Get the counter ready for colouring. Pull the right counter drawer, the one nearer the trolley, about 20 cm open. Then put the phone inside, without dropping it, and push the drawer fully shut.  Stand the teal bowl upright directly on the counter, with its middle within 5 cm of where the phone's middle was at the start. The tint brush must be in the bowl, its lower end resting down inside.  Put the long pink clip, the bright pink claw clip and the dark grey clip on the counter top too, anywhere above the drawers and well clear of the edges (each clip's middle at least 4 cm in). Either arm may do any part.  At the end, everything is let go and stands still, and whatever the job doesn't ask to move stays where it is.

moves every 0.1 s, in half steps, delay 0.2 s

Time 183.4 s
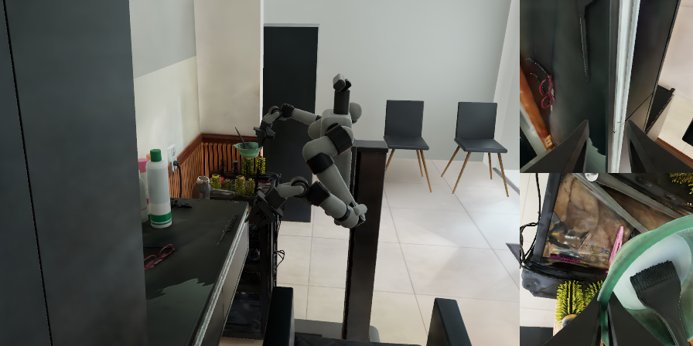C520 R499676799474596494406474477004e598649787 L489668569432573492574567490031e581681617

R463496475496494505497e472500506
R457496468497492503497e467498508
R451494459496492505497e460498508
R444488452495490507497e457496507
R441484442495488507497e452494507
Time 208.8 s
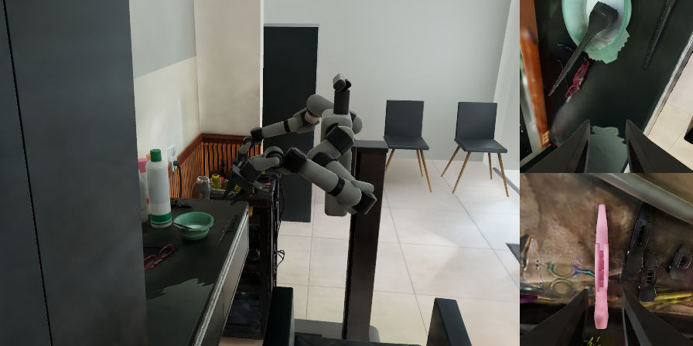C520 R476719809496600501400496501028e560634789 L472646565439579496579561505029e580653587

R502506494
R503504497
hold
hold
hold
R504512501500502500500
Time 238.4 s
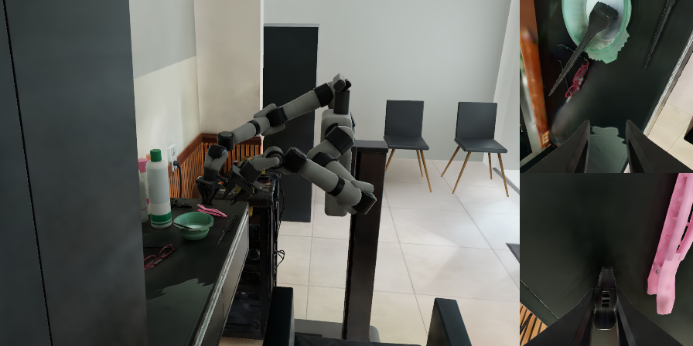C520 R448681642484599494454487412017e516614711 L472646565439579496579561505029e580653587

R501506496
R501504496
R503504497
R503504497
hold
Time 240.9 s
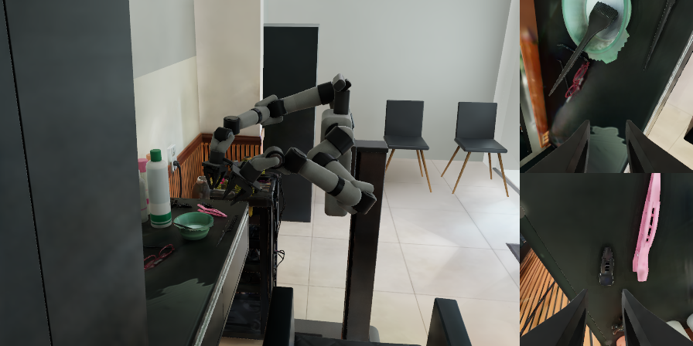C520 R455663642485598491456485412027e516606720 L472646565439579496579561505029e580653587

R497494514e505482504
R497498507e504486500
R493496506
R491496505
R491496505
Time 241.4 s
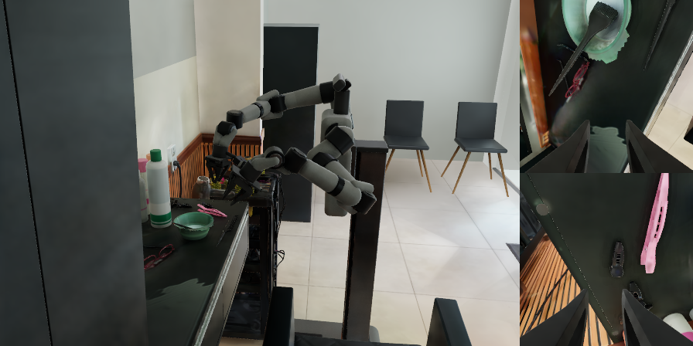C520 R457660645485599493455487411027e517602724 L472646565439579496579561505029e580653587

R493500506
R497500503
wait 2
R490500509499500502500e500502506
R467502530495502507500e499508523
R435508567492506514500e498520549
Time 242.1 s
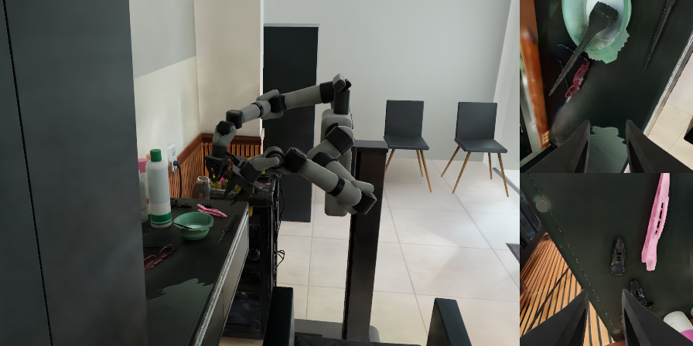C520 R457660645485599493455487412027e517602725 L472646565439579496579561505029e580653587

R408516608491510522500e501532574
R396532650492512525500e507542593
R397540681495510528500e517548605
R404552716501512530500e528554614
R425566746507512531500e543556620
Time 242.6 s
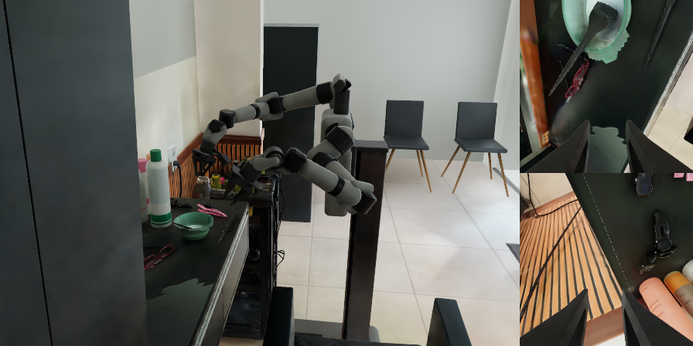C520 R436661669466593488454472416027e518608739 L472646565439579496579561505029e580653587

R455580768515508527500e558556620
R489588779522504520500e571550616
R525592782529502514500e581542607
R557592771534500507500e589532595
R585588755537496499500e592522583
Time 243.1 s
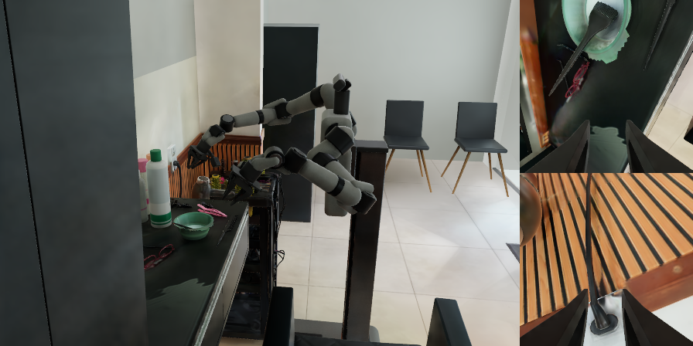C520 R421676732443582500457470415027e530619767 L472646565439579496579561505029e580653587

R604578732535492492500e589510569
R614564702535490488500e583500556
R611548670532492485500e571494543
R599536631526492482500e557492531
R576524592518494486500e541494521
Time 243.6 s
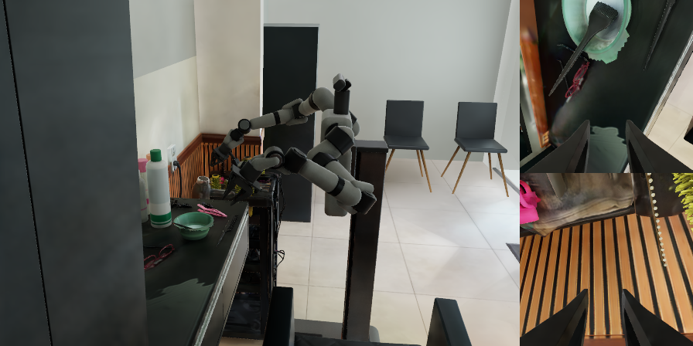C520 R443693791443579522462499408027e550623785 L472646565439579496579561505029e580653587

R546514548510496491500e525496512
R519508512504498495500e509500504
R502504494
R498502493
R500504494
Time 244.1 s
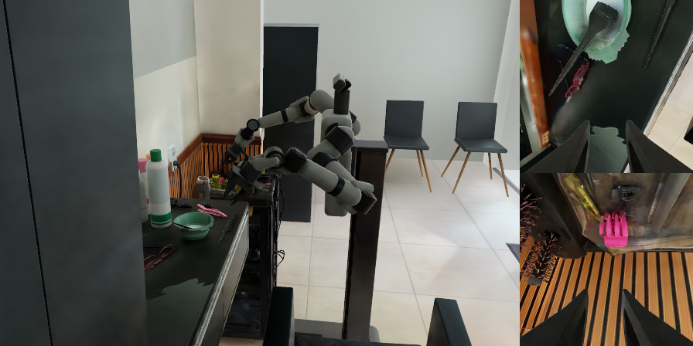C520 R456697808450581530465512407027e559621789 L472646565439579496579561505029e580653587

R500504494
R500504494
R501504498
hold
hold
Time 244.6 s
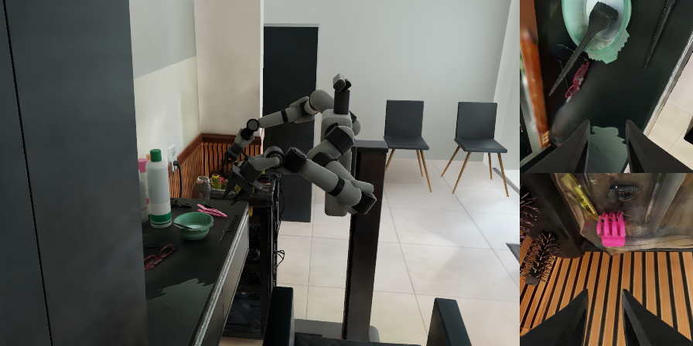C520 R456697808449581530465512407027e559621789 L472646565439579496579561505029e580653587

hold
hold
R490518503500502500535
R480538507500504500535
R474558507500506500523
R475562497
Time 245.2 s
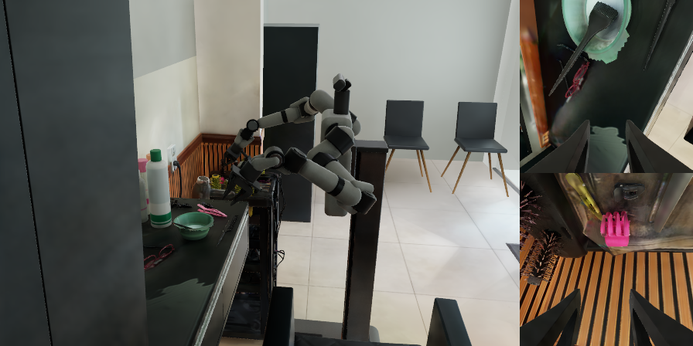C520 R455698810450580532464514408049e558623788 L472646565439579496579561505029e580653587

R475552497496502500500
R478536500497504501500
R483526500
R487526495
R493524497
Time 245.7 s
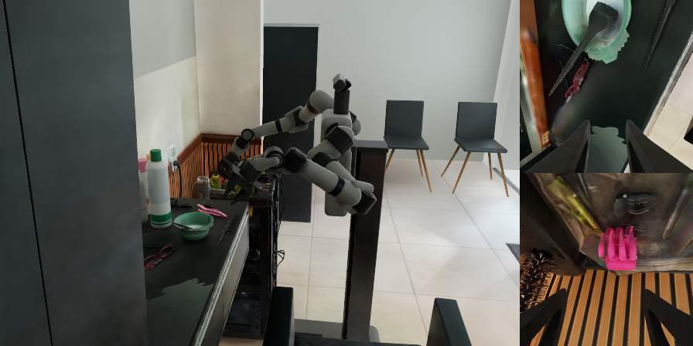C520 R450710812451580534461515409062e550632784 L472646565439579496579561505029e580653587

R494520498
R493516497
R492516499
R492516499
R493516497
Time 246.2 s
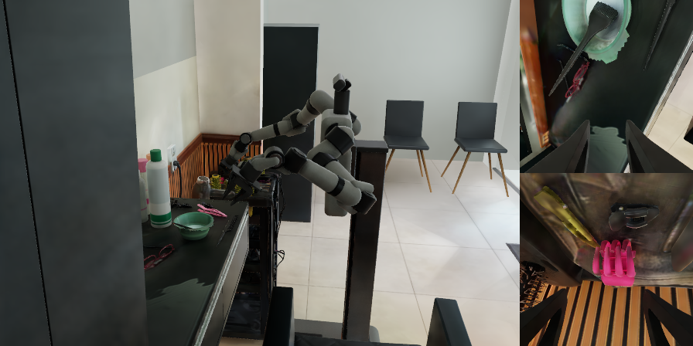C520 R449714813452581534461515409062e547635781 L472646565439579496579561505029e580653587

R495510496
R495504496
R496502499
R496500499
R497500497
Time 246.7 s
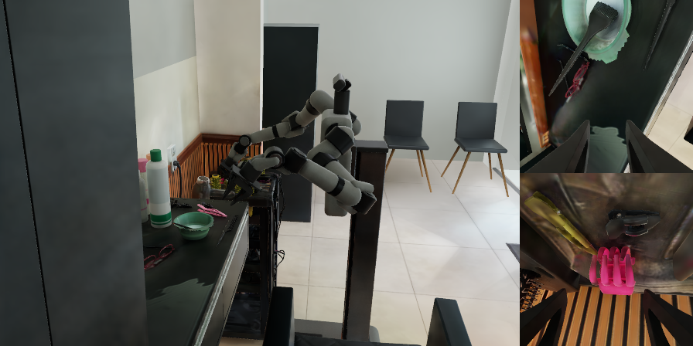C520 R448717813452581534461514409062e546636780 L472646565439579496579561505029e580653587

R497500497
hold
hold
hold
R495510496
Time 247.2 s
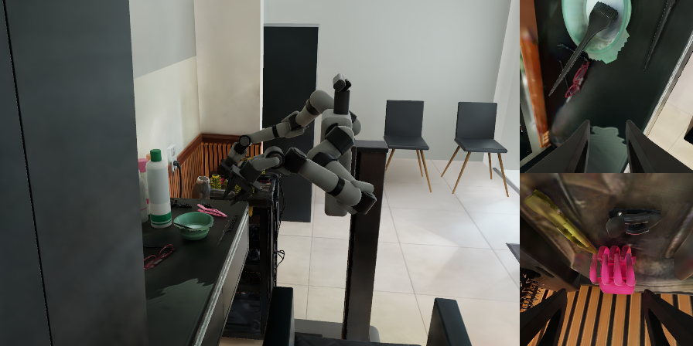C520 R448717813451581534461514409062e545637779 L472646565439579496579561505029e580653587

R491518494498498499500
R491520496
R492516499
R496508500
R495508502
R496510505
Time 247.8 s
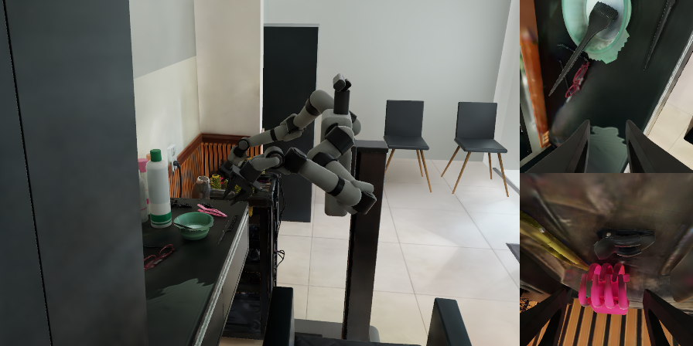C520 R447722812452582532462513409062e542639776 L472646565439579496579561505029e580653587

R497510503
R494506500e484490487
R495506502e480488486
R495498502
R493496497
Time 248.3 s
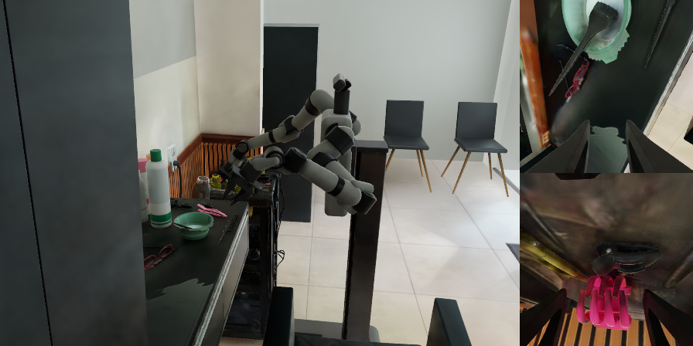C520 R447725813452582532461513409062e539640774 L472646565439579496579561505029e580653587

R496494500502498501495
R499498502502498501495
R499496504502500501491
R502498505502500501491
R502498505502500501491
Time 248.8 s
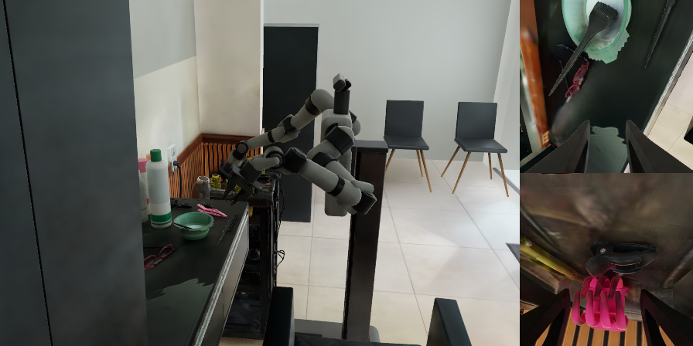C520 R446725812452581532461513409056e538639772 L472646565439579496579561505029e580653587

R500498500500500500491
R502498505500502500491
R502500505500502500491
R503500503500502500491
R501500503501500498491
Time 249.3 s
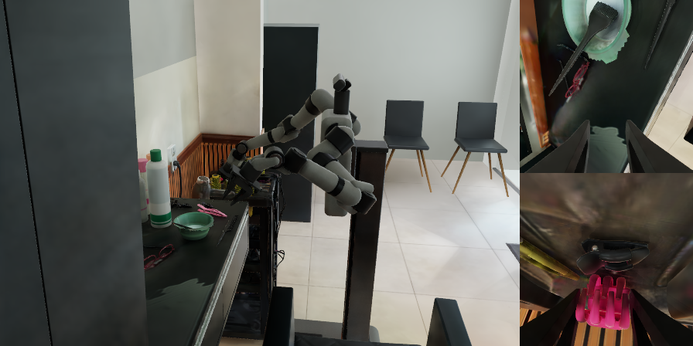C520 R445725811451581531462513408039e538639772 L472646565439579496579561505029e580653587

R500498504500500500495
R500500500500500500495
R500502496500498500495
R498500495500500500506
hold
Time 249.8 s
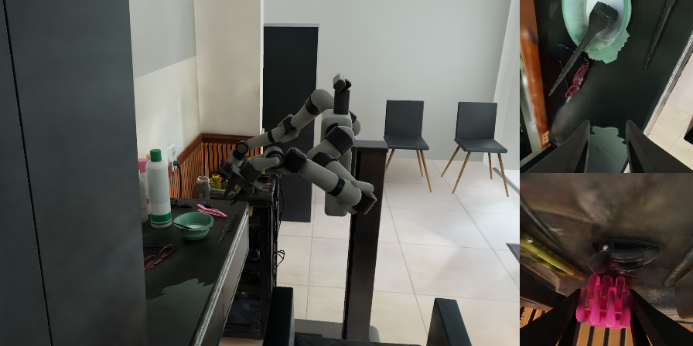C520 R446724813451581532461513409038e538639773 L472646565439579496579561505029e580653587

hold
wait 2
R503480497
R506460496
R513434505
R519418516
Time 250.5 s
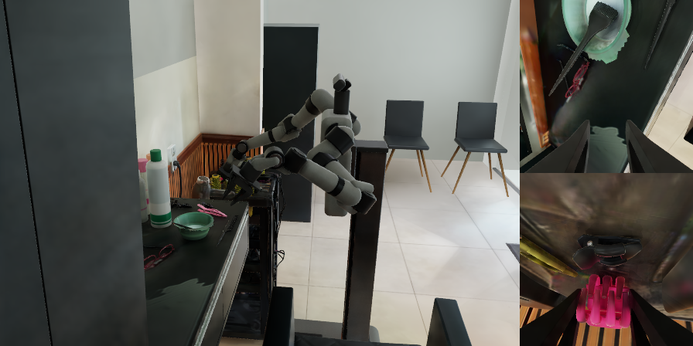C520 R446723810451581531462512408038e540637775 L472646565439579496579561505029e580653587

R538410508
R555410498
R573414494
R579412501
R578412498
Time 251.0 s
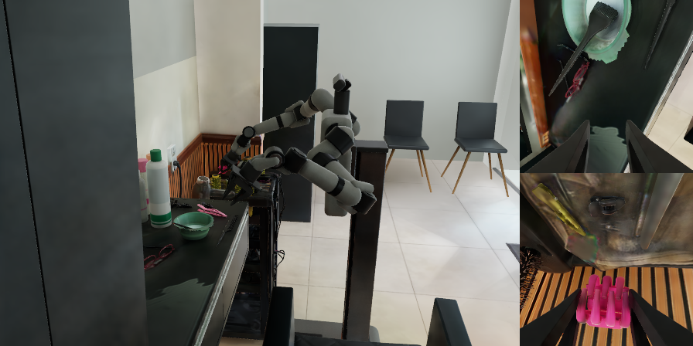C520 R454704805451582530463512408038e554623786 L472646565439579496579561505029e580653587

R575412495
R558430499
R542446503
R521472506
R509490504
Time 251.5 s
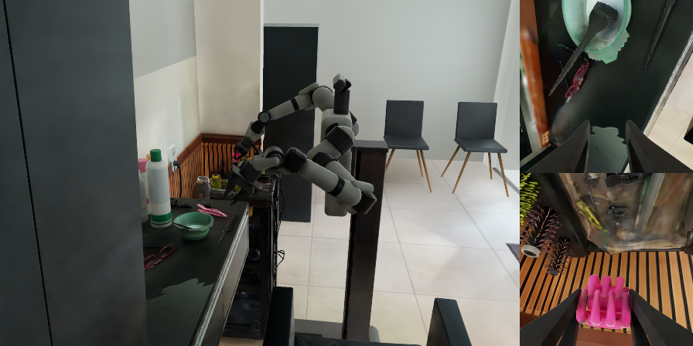C520 R470686801451582531463513408038e570605791 L472646565439579496579561505029e580653587

R500496504
hold
R499498502
R499496502
R499498502
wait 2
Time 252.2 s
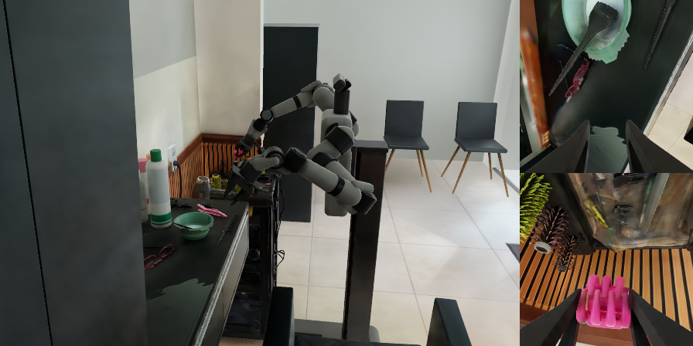C520 R472684802451581532462513408037e573602790 L472646565439579496579561505029e580653587

hold
R495500496e498502499
R483502478497498501500e489506500
R463504451494496504500e477514498
R443506420491494505500e461524495
R429508391489492506500e447532492
R421504368487492506500e435534485
R416498347487490506500e425534477
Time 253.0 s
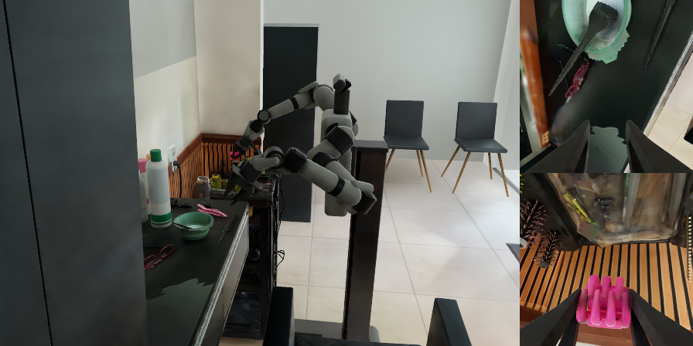C520 R466684793449581529463510408037e568604790 L472646565439579496579561505029e580653587

R413490322487486506500e416532467
R419484301487484506500e409528458
R430478284490482505500e403524445
R444470270492480503500e402518432
R462462264493480502500e404510422
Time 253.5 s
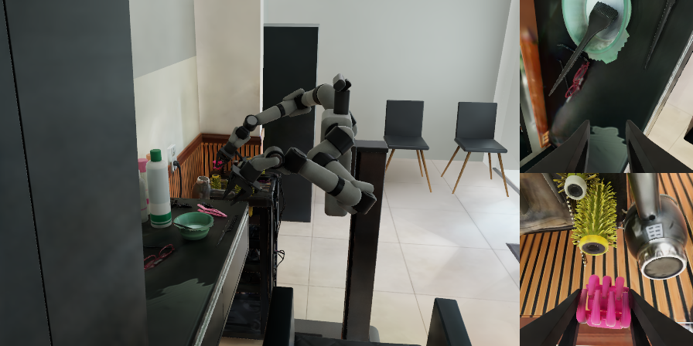C520 R448683754444581517471500404037e550611782 L472646565439579496579561505029e580653587

R480458260496478500500e408502410
R503456263501476498500e417496401
R523458271503476499500e426490394
R541458280504476500500e438484390
R556462298509476499500e449482390
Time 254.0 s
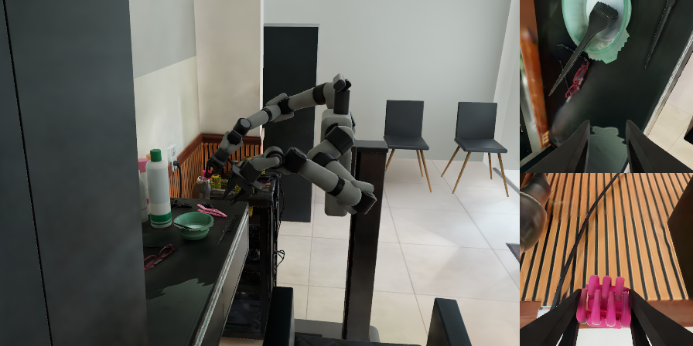C520 R443674699443582506486498401037e529612763 L472646565439579496579561505029e580653587

R565466317511478500500e461480392
R572472339511480500500e472480397
R576478362511482500500e481480407
R568480387510484502500e489482418
R558486411510486502500e494486433
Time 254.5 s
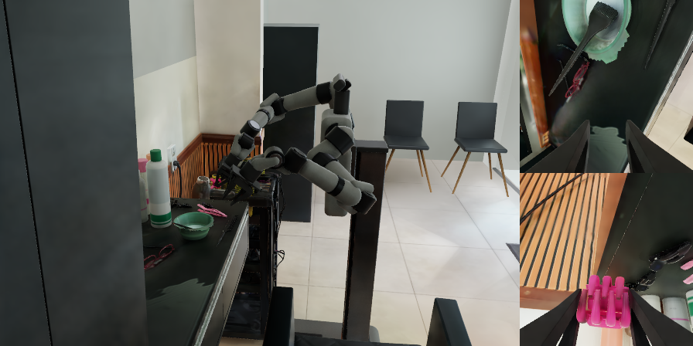C520 R458667656443582504503507400037e519608739 L472646565439579496579561505029e580653587

R544492438508490501500e498490450
R528496462504494501500e499494470
R512498481e500498485
R503500493
R502500494
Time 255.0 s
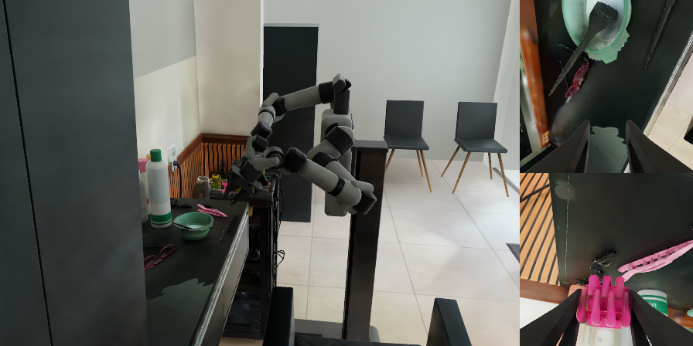C520 R469664640441581504512513402037e517605726 L472646565439579496579561505029e580653587

R502500494
R502500494
R501500496
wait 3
R491520494
R484538492
R490530492
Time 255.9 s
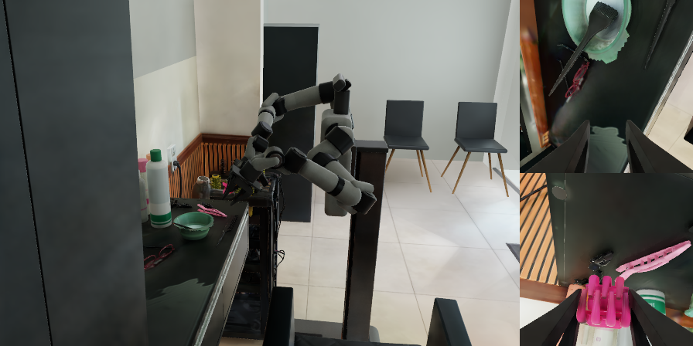C520 R469665640441581504512513402037e517605725 L472646565439579496579561505029e580653587

R495526491
R494526489e501500486
R492530493e502500484
R496518494
R499510491
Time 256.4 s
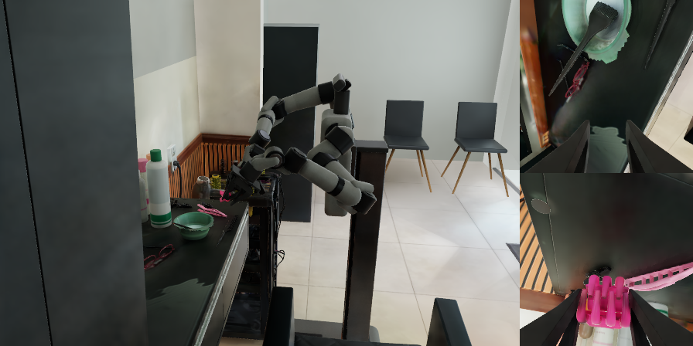C520 R466673639441581505511514402037e517608722 L472646565439579496579561505029e580653587

R503512493
R502514494
R499514497
R497514497
R500514496
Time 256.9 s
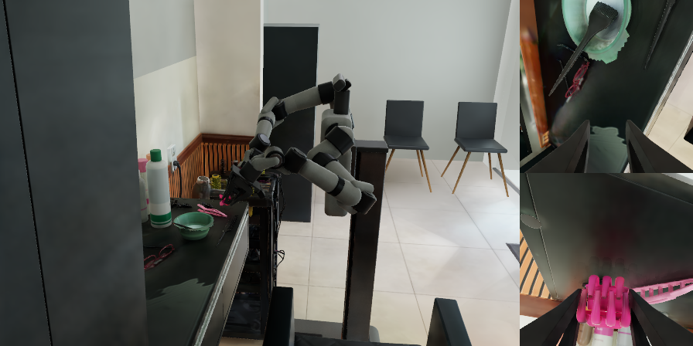C520 R466676639441581505511514402037e517608721 L472646565439579496579561505029e580653587

R501510496
R500504496
R498500495
R498500495
R500500496
